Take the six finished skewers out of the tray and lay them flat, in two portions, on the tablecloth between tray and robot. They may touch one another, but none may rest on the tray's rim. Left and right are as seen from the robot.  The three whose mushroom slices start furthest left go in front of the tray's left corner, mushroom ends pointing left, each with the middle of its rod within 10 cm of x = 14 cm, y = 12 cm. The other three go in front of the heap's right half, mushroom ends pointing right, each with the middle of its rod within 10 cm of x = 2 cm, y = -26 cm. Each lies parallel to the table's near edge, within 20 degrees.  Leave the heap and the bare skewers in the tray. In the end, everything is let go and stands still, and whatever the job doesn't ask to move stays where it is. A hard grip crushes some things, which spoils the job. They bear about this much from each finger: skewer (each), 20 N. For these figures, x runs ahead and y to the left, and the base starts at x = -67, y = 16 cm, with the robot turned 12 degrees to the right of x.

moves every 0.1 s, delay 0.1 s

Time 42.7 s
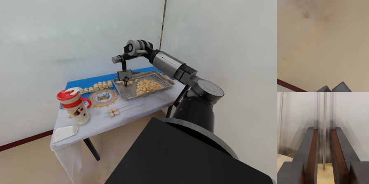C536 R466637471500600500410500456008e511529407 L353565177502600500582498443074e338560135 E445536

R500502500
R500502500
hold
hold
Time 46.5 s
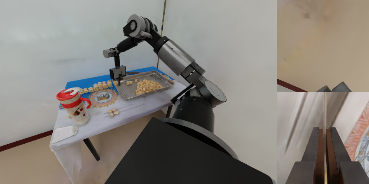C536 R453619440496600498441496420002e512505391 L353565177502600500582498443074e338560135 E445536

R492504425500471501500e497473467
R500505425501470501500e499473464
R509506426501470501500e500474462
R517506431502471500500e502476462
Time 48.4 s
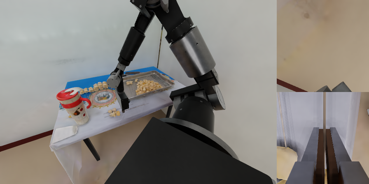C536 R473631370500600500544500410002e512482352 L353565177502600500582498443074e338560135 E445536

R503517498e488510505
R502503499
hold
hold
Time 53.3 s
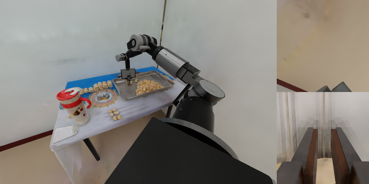C536 R474634472500600500403500476009e516523407 L353565177502600500582498443074e338560135 E445536

R500504500
R500503500
R500503500
R500503500
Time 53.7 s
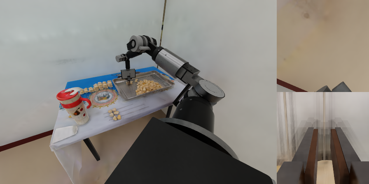C536 R474635473500600500403500476009e515524408 L353565177502600500582498443074e338560135 E445536

R500502500
R500502500
R500503500
R500503500
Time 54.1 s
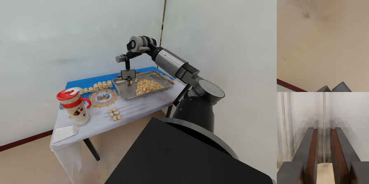C536 R474636473500600500403500476009e515525408 L353565177502600500582498443074e338560135 E445536

R500502499
R500502499
R500502500
R500502500
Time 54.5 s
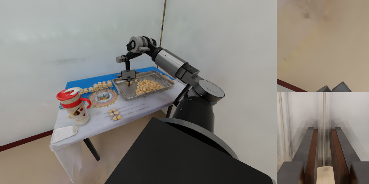C536 R474637472500600500403500476009e515525408 L353565177502600500582498443074e338560135 E445536

R500502500
R500502500
R500502500
hold
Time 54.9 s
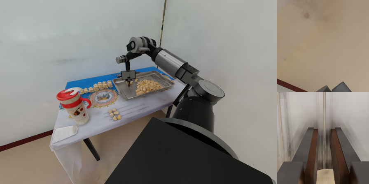C536 R474638472500600500403500476009e515525408 L353565177502600500582498443074e338560135 E445536

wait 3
R500500500500499500495
R500500500500499500495
R499500500
hold
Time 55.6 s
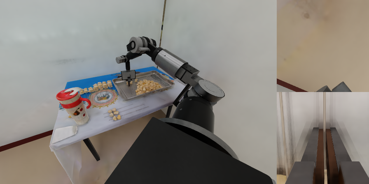C536 R475638473500600500403500475002e515525408 L353565177502600500582498443074e338560135 E445536

hold
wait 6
R500493499
R500486499
R500478500
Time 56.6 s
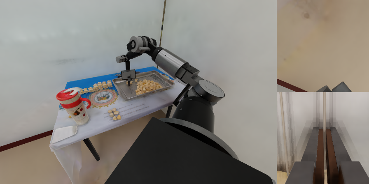C536 R475636472500600500403500475002e516524408 L353565177502600500582498443074e338560135 E445536

R500472501
R499469501
R499467500
R508471497500505500500
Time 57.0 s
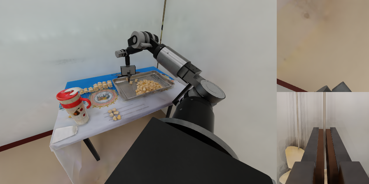C536 R475624472500600500403500475002e518518406 L353565177502600500582498443074e338560135 E445536

R516476495500509500500
R510486497500505500500
R501496500
hold
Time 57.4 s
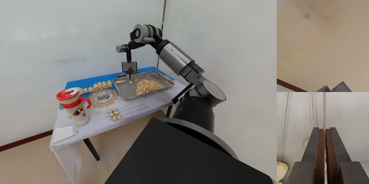C536 R479616471500600500401500483002e521512404 L353565177502600500582498443074e338560135 E445536

hold
R504499500501502500500e502497499
R515497501501506499500e508490497
R529494502501511499500e514484496
R542493503503516499500e522477494
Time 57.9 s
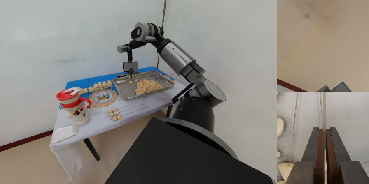C536 R483615471501600501400501490002e524509403 L353565177502600500582498443074e338560135 E445536

R555492501503520499500e528472491
R565492496502523499500e533470489
R573494491502526499500e538469487
R579498484502529500500e542470485
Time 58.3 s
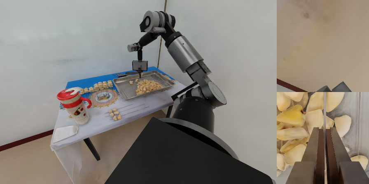C536 R509612470503600504403502524001e536497399 L353565177502600500582498443074e338560135 E445536

R580501476501530501500e544472483
R577504469500530502500e544475482
R572508463500529503500e543479482
R564510460499527503500e540483483
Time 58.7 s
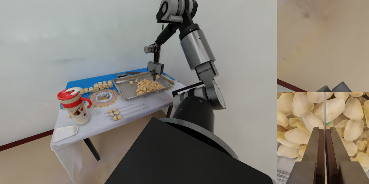C536 R544614459503600504424500566001e555486392 L353565177502600500582498443074e338560135 E445536

R553511460498524502500e535488485
R541510464498520502500e529492488
R528508472498514502500e522495491
R515505484499508501500e513497495
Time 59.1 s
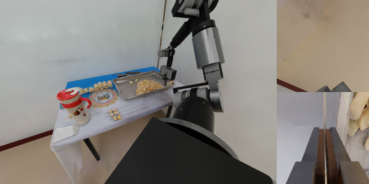C536 R564618444501600501449500586001e568481386 L353565177502600500582498443074e338560135 E445536

R505502494e505499498
hold
hold
hold
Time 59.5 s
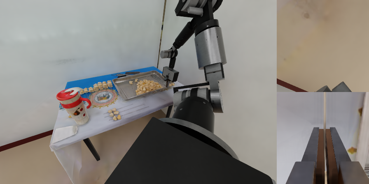C536 R568620440500600500456500590001e572481386 L353565177502600500582498443074e338560135 E445536

hold
R500519501e499510514
R500556501e496528538
R501561497e496532540
R502528495e499516519
R501505498
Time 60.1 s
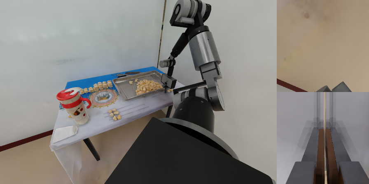C536 R568638440500600501456500590001e571489396 L353565177502600500582498443074e338560135 E445536

hold
hold
hold
R500500500500500500517
R500500500500500500517
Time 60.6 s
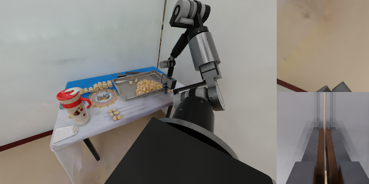C536 R568638440500600500456500590001e571490397 L353565177502600500582498443074e338560135 E445536

R500500500500500500505
hold
hold
hold
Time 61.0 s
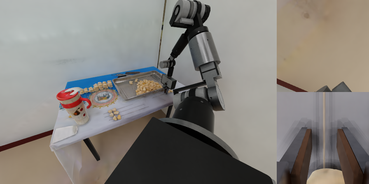C536 R568638440500600500456500590018e571489396 L353565177502600500582498443074e338560135 E445536

R500490500
R500480500
R499469501
R499462501
R491465505500495501500
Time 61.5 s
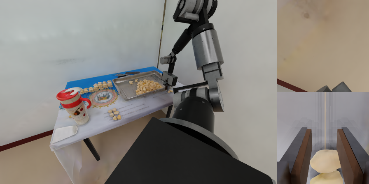C536 R568628439501600500456501590018e573485390 L353565177502600500582498443074e338560135 E445536

R483470509500490501500
R475472511501486500500
R470472513501483500500
R483484508500491500500
